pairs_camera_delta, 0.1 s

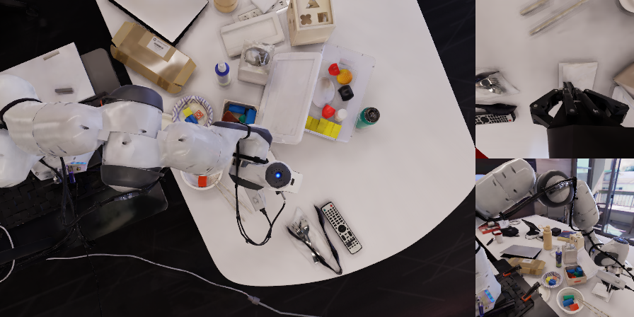R 119 67 1292, 3 7 100, -44 -89 8, 9. Camera 1342, 0 -6 -100

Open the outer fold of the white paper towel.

position x=+18 y=+15 z=-26 rotation rx=-1.8 ry=-1.2 rz=-12.6 grip=-9
